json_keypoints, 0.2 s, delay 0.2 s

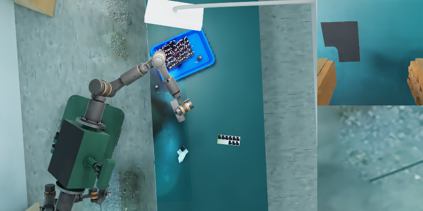R 306 -417 -416, 16 0 -99, 0 -100 0, 72. L 615 405 43, 0 0 -100, 67 -74 0, 33. Base. Camera 507 455 1976, -1 -3 -100, 95 31 -2
{"right": {"points": [287.1, -417.1, -297.8, 306.0, -371.0, -416.2, 305.9, -462.9, -416.4]}, "left": {"points": [614.6, 405.6, 162.6, 632.7, 385.5, 42.7, 597.1, 424.9, 42.5]}, "base": [0.0, 0.0, 0.000]}

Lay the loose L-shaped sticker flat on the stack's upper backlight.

{"left": {"points": [609.0, 416.7, 154.2, 626.6, 397.3, 34.3, 592.0, 435.6, 34.1]}, "base": [0.0, 0.0, 0.005]}
